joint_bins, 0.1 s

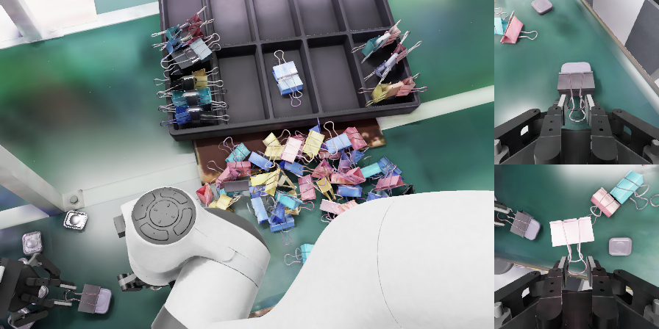R joints 44 15 15 -126 7 150 -2, 297 211 151, -3 21 -98, 15 -97 -21, 23. L joints -77 -44 115 -141 22 125 86, 334 410 54, -22 -57 -79, -90 44 -6, 22. Camera 158 89 936, 36 -10 -93, -27 -96 0

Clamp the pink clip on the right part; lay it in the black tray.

128 127 129 124 121 135 122 1 128 128 128 128 128 128 128 0
